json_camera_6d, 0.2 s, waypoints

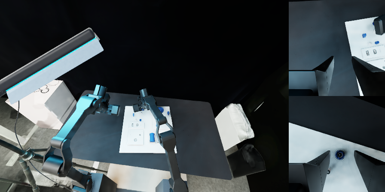R -7 91 1002, -16 22 96, 95 -23 21, 42. L -231 91 781, 8 24 97, 98 14 -12, 32. Camera 861, 1 -66 -75
{"right": {"position": [-0.007, 0.091, 1.002], "rotation": [-0.264, -0.949, 0.170, 0.951, -0.226, 0.212], "gripper": 0.042}, "left": {"position": [-0.231, 0.091, 0.781], "rotation": [0.161, -0.960, 0.229, 0.984, 0.137, -0.117], "gripper": 0.032}}

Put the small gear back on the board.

{"right": {"position": [-0.010, 0.090, 1.002], "rotation": [-0.264, -0.950, 0.164, 0.950, -0.227, 0.217], "gripper": 0.043}, "left": {"position": [-0.231, 0.091, 0.781], "rotation": [0.158, -0.961, 0.229, 0.984, 0.135, -0.116], "gripper": 0.032}}
